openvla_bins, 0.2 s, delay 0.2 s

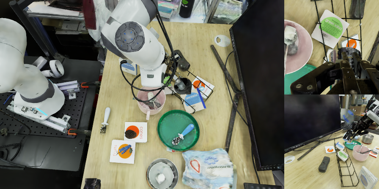R 113 -86 712, 41 12 90, 72 -65 -24, 14. Camera 797, 0 -46 -89

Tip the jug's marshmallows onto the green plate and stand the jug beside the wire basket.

140 152 123 151 124 180 0
